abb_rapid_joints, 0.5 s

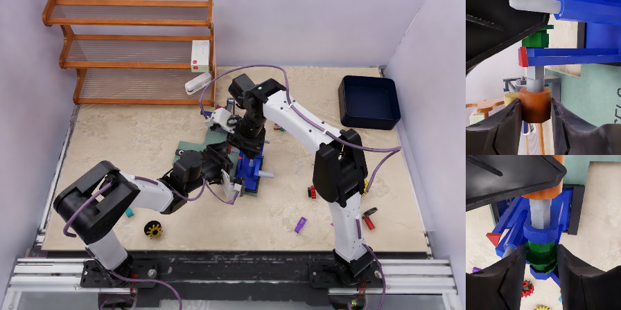R joints 35 122 110 -71 -14 -42, 330 -48 109, -5 27 -96, 98 -19 -11, 32. L joints -42 97 31 49 7 81, 337 21 104, 62 -73 -31, -36 9 -93, 30. Camera -154 12 966, 48 -1 -88, 0 -100 1
T_ROB_R: MoveAbsJ [35.0,121.8,109.7,-70.5,-14.1,-42.0], vmax, fine, tool0;
T_ROB_R: g_MoveTo 31.7;
T_ROB_L: MoveAbsJ [-41.6,97.1,30.6,48.8,7.4,80.7], vmax, fine, tool0;
T_ROB_L: g_MoveTo 29.9;

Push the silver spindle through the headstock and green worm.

T_ROB_R: MoveAbsJ [35.1,121.7,109.5,-70.3,-13.9,-41.8], vmax, fine, tool0;
T_ROB_R: g_MoveTo 0.0;
T_ROB_L: MoveAbsJ [-42.9,98.0,31.4,49.1,6.4,79.8], vmax, fine, tool0;
T_ROB_L: g_MoveTo 0.0;
